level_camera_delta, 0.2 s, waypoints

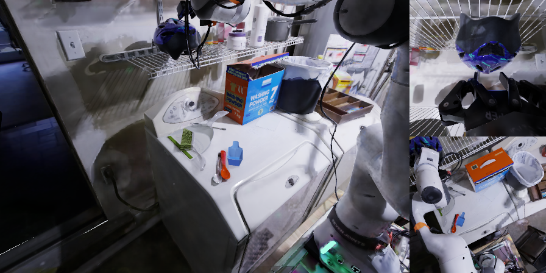R -76 68 947, -54 45 71, -79 2 -62, 58. Camera 558, 1 58 82, 100 -1 0

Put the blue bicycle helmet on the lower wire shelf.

R537499451501497503530
